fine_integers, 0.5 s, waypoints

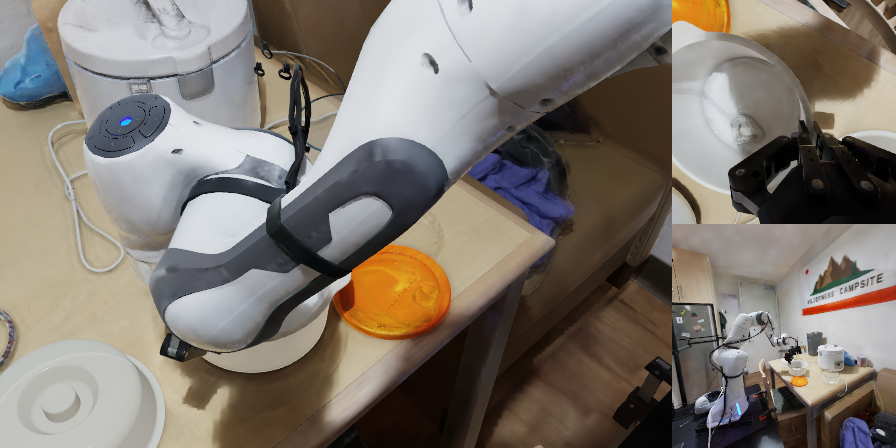R 564 284 77, 4 -13 -99, -44 89 -13, 10. Camera 121 508 758, 51 -47 -72, -68 -73 0
56378,28363,7724,-7071,30425,-2120,1048

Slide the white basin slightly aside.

57863,28824,7659,-6927,30258,-2181,3962
